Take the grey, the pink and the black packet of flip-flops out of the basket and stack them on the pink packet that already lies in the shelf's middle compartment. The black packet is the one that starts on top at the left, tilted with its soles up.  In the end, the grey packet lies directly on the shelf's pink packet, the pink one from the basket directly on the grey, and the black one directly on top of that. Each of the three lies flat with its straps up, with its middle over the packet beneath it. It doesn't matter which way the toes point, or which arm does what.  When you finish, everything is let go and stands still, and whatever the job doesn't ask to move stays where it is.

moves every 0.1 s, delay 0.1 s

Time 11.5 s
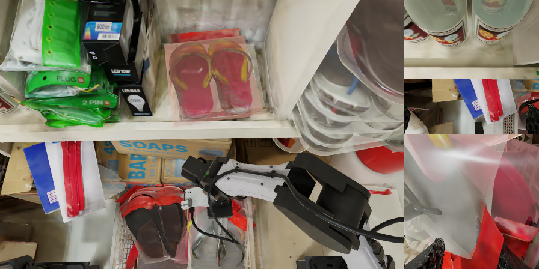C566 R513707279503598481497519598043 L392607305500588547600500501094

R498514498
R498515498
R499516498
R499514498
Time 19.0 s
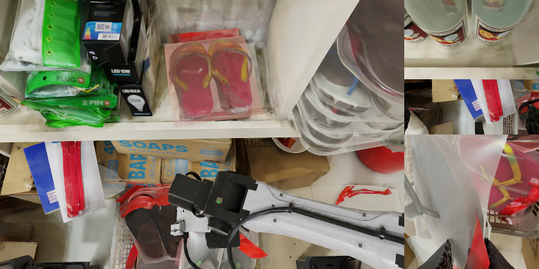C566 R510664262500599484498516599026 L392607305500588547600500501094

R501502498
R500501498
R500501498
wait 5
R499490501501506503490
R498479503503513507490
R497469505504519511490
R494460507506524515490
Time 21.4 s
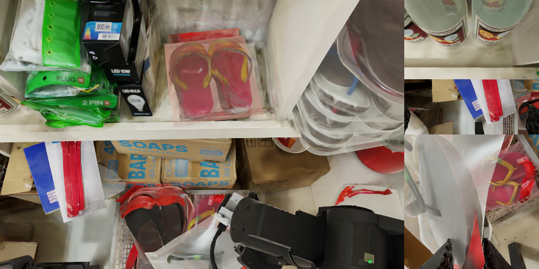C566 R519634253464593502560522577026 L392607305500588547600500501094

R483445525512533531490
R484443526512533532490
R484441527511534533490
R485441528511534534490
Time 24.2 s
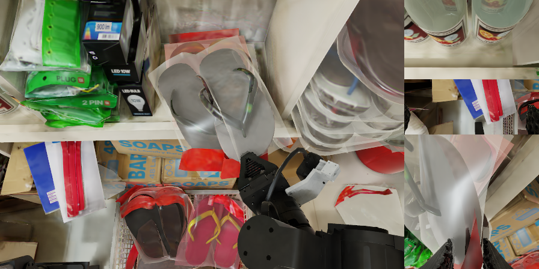C566 R518611292476544587547583471025 L392607305500588547600500501094

R487470542507516530490
R486470543508514529490
R486470546508514529490
R486471555508514530490
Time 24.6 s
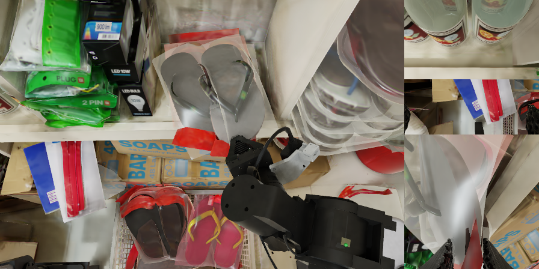C566 R515617301478547585537585462025 L392607305500588547600500501094

R490467546509514528490
R490468542512511526490
R492474539512510522490
R494479541513510520490
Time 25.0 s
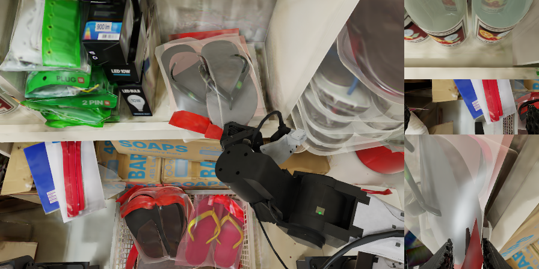C566 R512621310478548585527586457025 L392607305500588547600500501094

R497476535513510517490
R499479529513510515490
R501483526513510512490
R502486525512510511490
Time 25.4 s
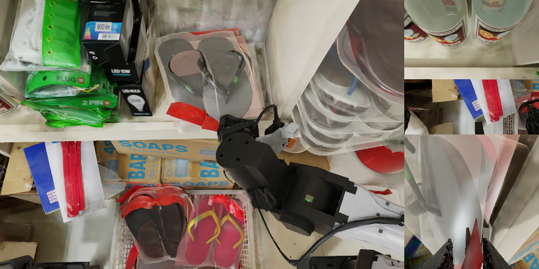C566 R511623313475546585521588458025 L392607305500588547600500501094

R503487525512509510490
R503489524511509509490
R504490523510509508490
R505492521510509506490
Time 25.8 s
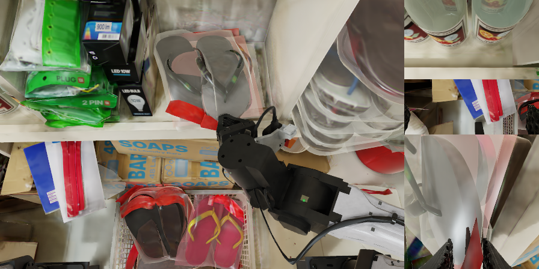C566 R510624315474543586517590460025 L392607305500588547600500501094

R506494521509509506490
R506496520509509505490
R507495520508509504490
R507494519508509504490
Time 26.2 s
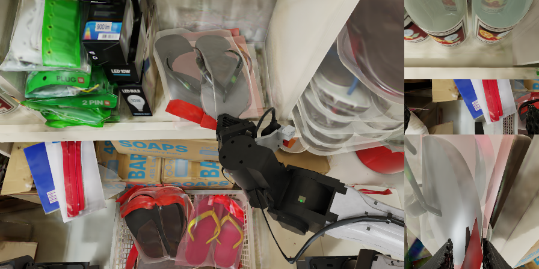C566 R510625315473541587515591461025 L392607305500588547600500501094

R507494519508509503490
R507494519508509503490
R507493519507509503490
R507494519507509503490
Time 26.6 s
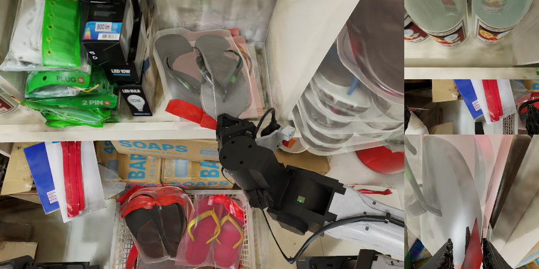C566 R509625315473541587514591462025 L392607305500588547600500501094

R508493517507509502490
R508493516507508502490
R508493516506508502490
R508493516506508502490
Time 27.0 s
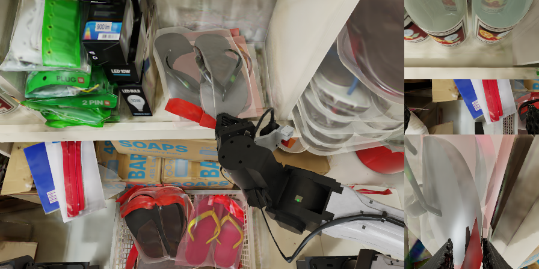C566 R509625316473540588513592462025 L392607305500588547600500501094

R509493516506508502490
R508493516506508502490
R508493516506508502490
R508493516506508502490
R508493516506508502490
R509493516506508502490
R510486512506513502490
R512480508506517502490
R512480511506519502490
R512482515507518502490
R513485516507515502490
R513489515508514502490
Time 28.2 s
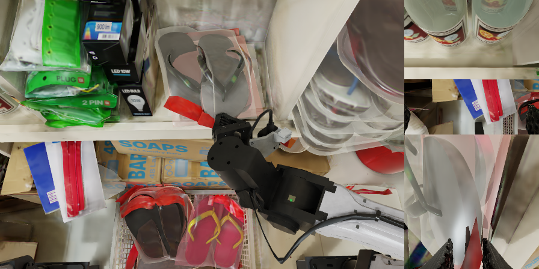C566 R509625316479541589512591460025 L392607305500588547600500501094

R513491514508513502490
R513493514508512502490
R513493514508512502490
R513493514507512502490
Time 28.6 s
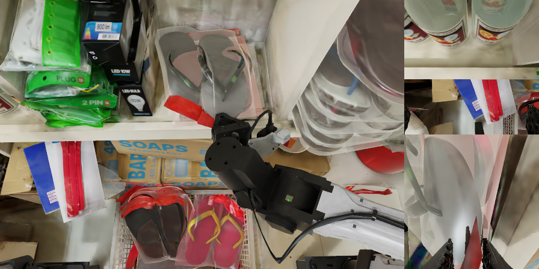C566 R509625316480541589511591461025 L392607305500588547600500501094

R513493514507512502490
R513493514507511502490
R513492514507511502490
R513492514507511502490
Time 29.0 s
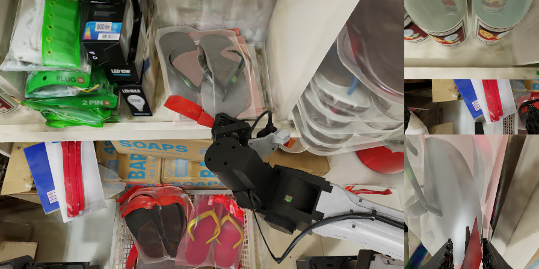C566 R509625316481540589511591461025 L392607305500588547600500501094

R513493513507511502490
R513493513507510502490
R513493513506510502490
R513493511505509501490
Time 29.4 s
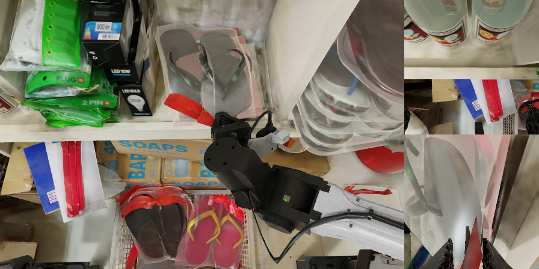C566 R509625317481539590509592462025 L392607305500588547600500501094

R513493511505509501490
R513493510505508500490
R512493508504508500490
R511494506503506499490
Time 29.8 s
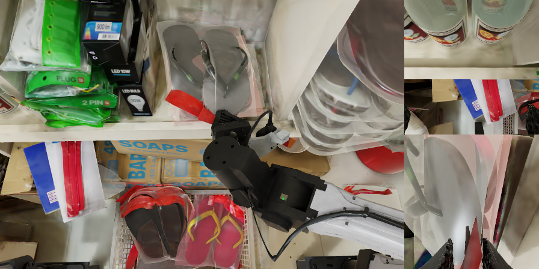C566 R510625319485537592507593464025 L392607305500588547600500501094

R507494502502504499490
R504495500
R500495497
R495495495
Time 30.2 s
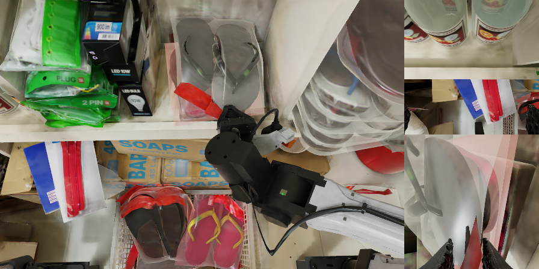C566 R513624321492535593506594465025 L392607305500588547600500501094

R494495495500497502490
R493495495500497502490
R494496496500497502490
R495496496500497502490
R495496497500497502490
R495496497500497502490
R496496497
R496495497500498502516
R496494498500498501516
R496493498500498502514
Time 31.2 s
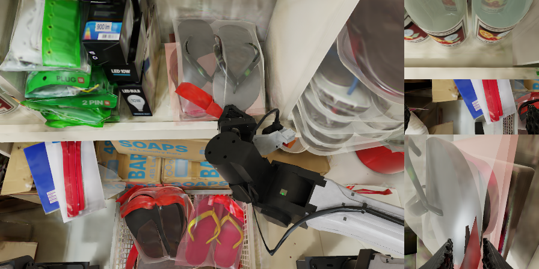C566 R513624320491535593506594466039 L392607305500588547600500501094

R497493499
R498494500
R498495500
R498495500
R498495500
R498496501
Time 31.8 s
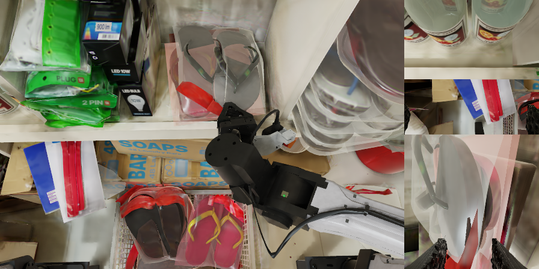C566 R513624320491535593506594466039 L392607305500588547600500501094

R497496501
R498497501
R499498501
hold
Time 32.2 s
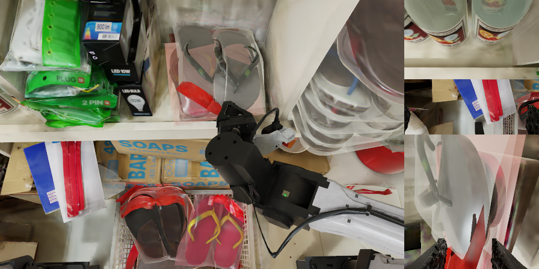C566 R512623320490535593506594466039 L392607305500588547600500501094

hold
R502498489500498500500
R503496478500496500500
R504494464500493499500
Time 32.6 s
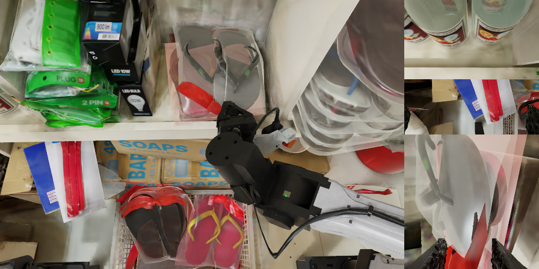C566 R512620318487534593505594466039 L392607305500588547600500501094

R505500457500490496500
R507508462499491494500
R503514473500489489500
R497517481502486484500
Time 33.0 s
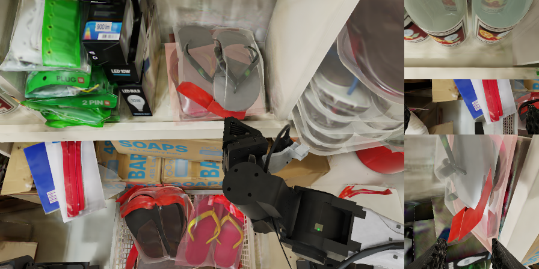C566 R512615305476532591507595468039 L392607305500588547600500501094

R492519486503482481505
R487518488504479480505
R484514489505478482505
R482512490507477484500
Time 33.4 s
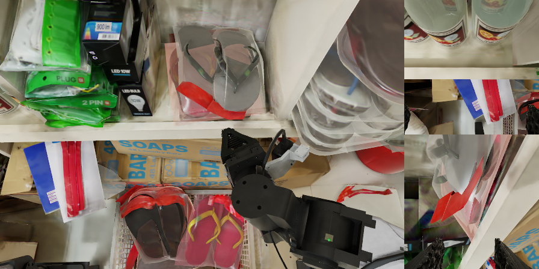C566 R511619301467536587531591473044 L392607305500588547600500501094

R482512490507477484500
R482512490508476485500
R482511490508476486500
R483512490508476486500
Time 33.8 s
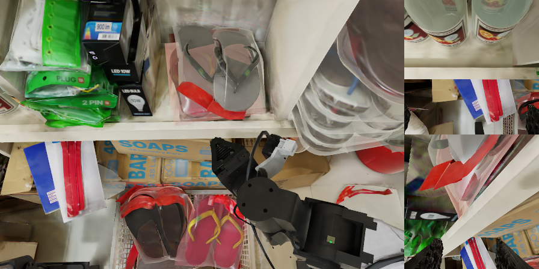C566 R506622298453539579550586487045 L392607305500588547600500501094

R484513492509476486506
R485513491509476487506
R486515491509476487505
R486514490510476488500
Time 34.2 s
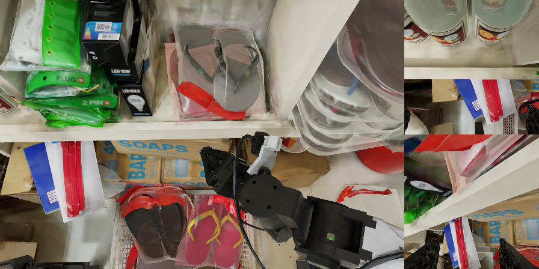C566 R503626295443543570564577505052 L392607305500588547600500501094

R486515490510476488500
R486516489510476488500
R487517490510476488500
R487519490510475488500
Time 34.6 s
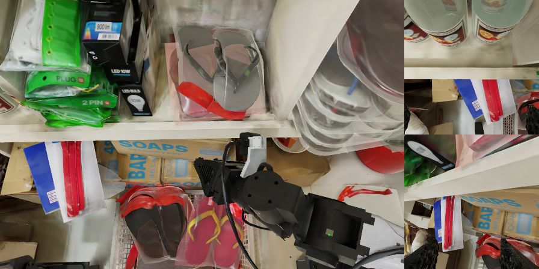C566 R500629292434546559570567526052 L392607305500588547600500501094

R489523490510475488506
R489527490509475487506
R489530489509475486505
R489533489509475486500
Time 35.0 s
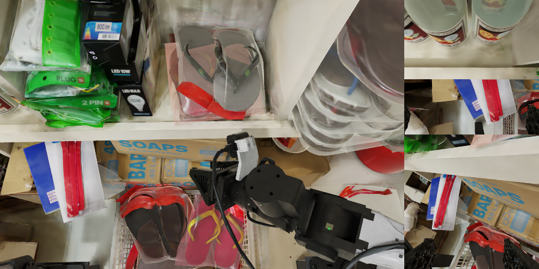C566 R498632289428550548569555547059 L392607305500588547600500501094

R491535488509475486500
R493536488508475485500
R496539488508475485505
R497541488507475484505
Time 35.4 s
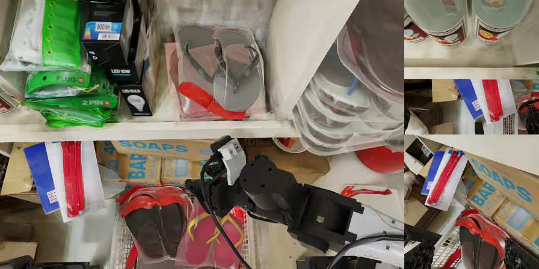C566 R496638286425555536562541567061 L392607305500588547600500501094

R498540488507475484500
R499540488507474484500
R499538488507474485500
R499535489508474486500
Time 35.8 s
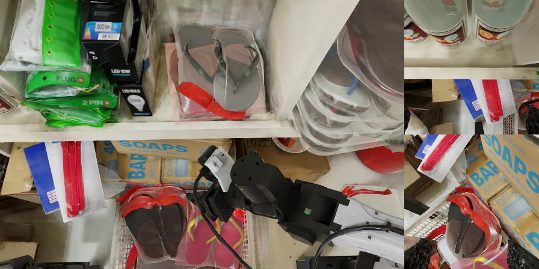C566 R497648283428565523550527582064 L392607305500588547600500501094

R498532490508474487506
R499532491507474488506
R500534491507474488505
R502535491506474487500
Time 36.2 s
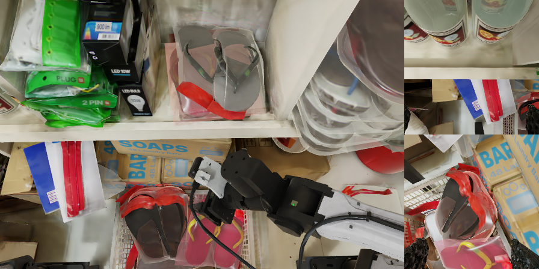C566 R497655281432572512532514594070 L392607305500588547600500501094

R503536490506474487500
R504536491506474487500
R506537491506474487500
R507537491505474487500
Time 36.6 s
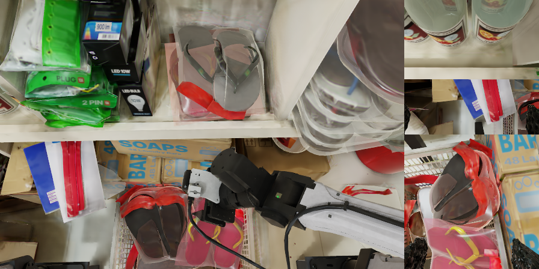C566 R498663279440580503510503599071 L392607305500588547600500501094

R508538492505474487505
R508538492505474487505
R509538492504474486500
R510539492504474486500
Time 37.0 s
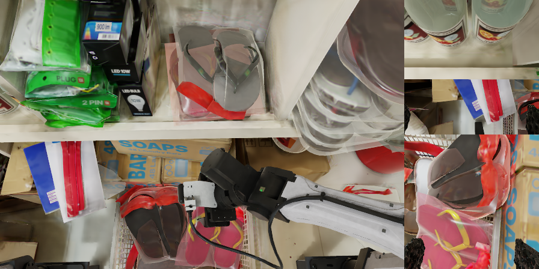C566 R499671278450586497485495599075 L392607305500588547600500501094

R511539492504474486500
R513540492504475485500
R514540494504475484500
R514540495505475484500
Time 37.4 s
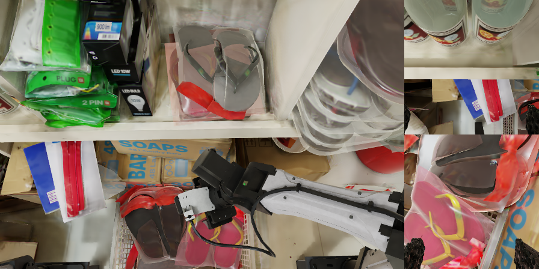C566 R500678278460591491462492592075 L392607305500588547600500501094

R514540494505475483500
R515541493505474483500
R516541493505474482500
R517541494505474482500
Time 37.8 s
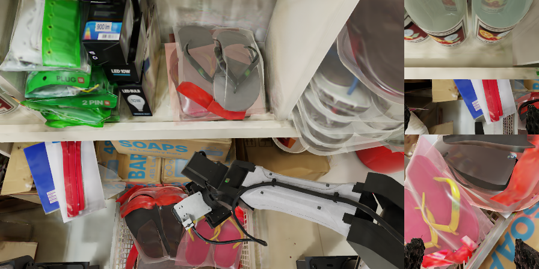C566 R499686279472596491440490579075 L392607305500588547600500501094

R517540495505475482500
R516540495504475482500
R517533495502482485500
R517531495502483485500
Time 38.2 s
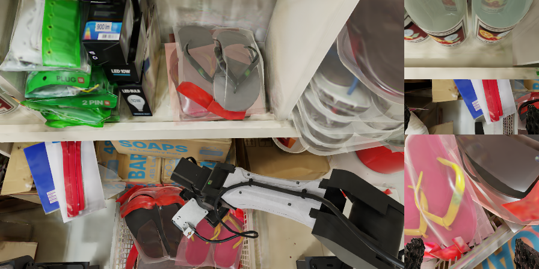C566 R499693280484598494423492563075 L392607305500588547600500501094

R517530494502484485500
R515530494502484485500
R517528492500489486500
R519527492499490486500
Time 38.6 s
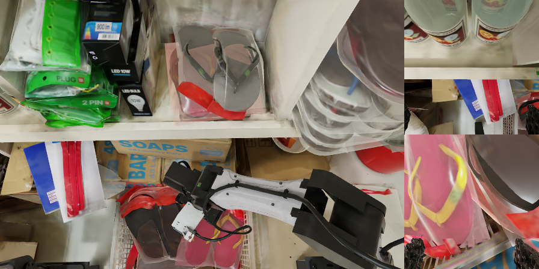C566 R498696280490599497414493551075 L392607305500588547600500501094

R519526494499491487500
R518527494500490487500
R518528492500490486500
R518528492500490486500
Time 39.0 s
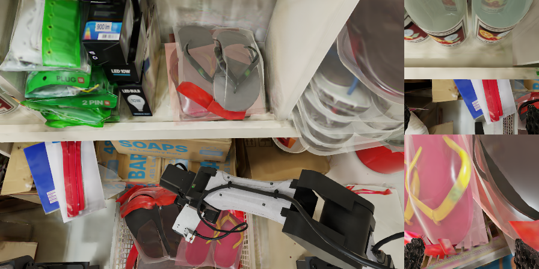C566 R497698281495600499410496543075 L392607305500588547600500501094

R518525492499492487500
R520522492498495488500
R521519492497498489500
R521519492497499490500
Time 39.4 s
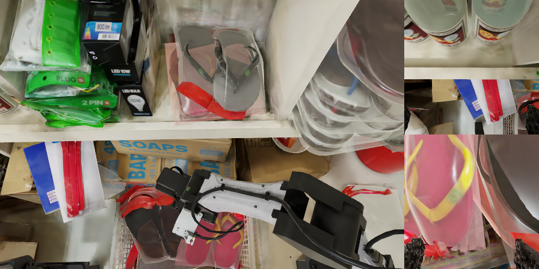C566 R497700281497600501407497538075 L392607305500588547600500501094

R521519491497499490500
R521519491497499490500
R519517492497500491500
R514512493498500494500
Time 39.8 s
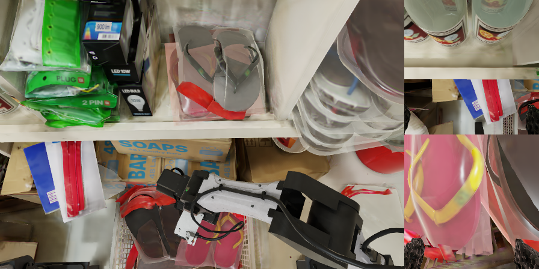C566 R500703280503600499407503537075 L392607305500588547600500501094

R509505495498500497500
R505502497
R504502498
R503501499
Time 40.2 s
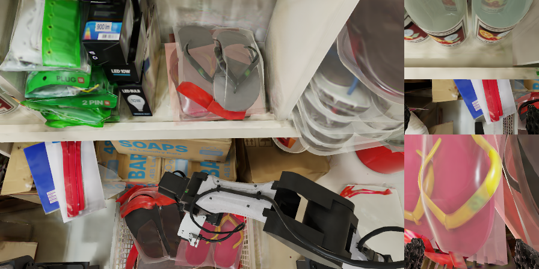C566 R501704279505600498407506537075 L392607305500588547600500501094

R502501499
hold
hold
hold
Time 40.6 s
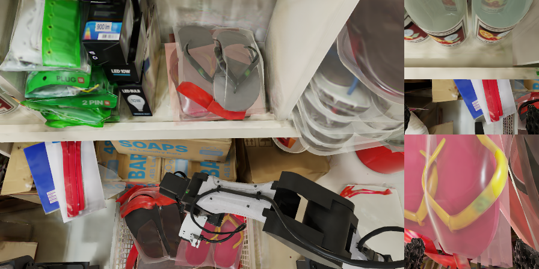C566 R502705279506600498407507537075 L392607305500588547600500501094

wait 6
R500512500500503500500
R502523500500505500500
R502525500500505500500
R500527501501505501500
R495524502501505503500
R492518504502504504500
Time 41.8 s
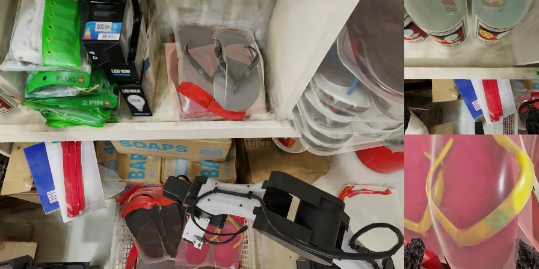C566 R505712278509600497408510538075 L392607305500588547600500501094

R493518503502504504500
R494517502501503503500
R495517502501503502500
R497514501501503502500
